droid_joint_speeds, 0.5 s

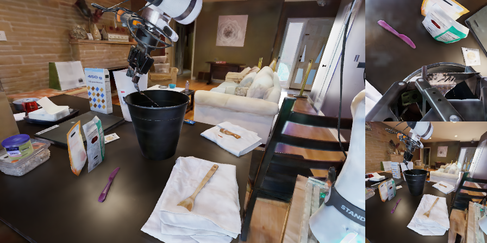R joints 18 10 -15 -104 24 131 97, 685 94 373, 31 29 -91, 92 -31 22, 55. Camera 166 502 487, 53 -75 -40, -80 -59 4

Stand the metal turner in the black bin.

[-0.24, 0.14, 0.02, -0.04, 0.92, 0.08, -0.40, 0.83]
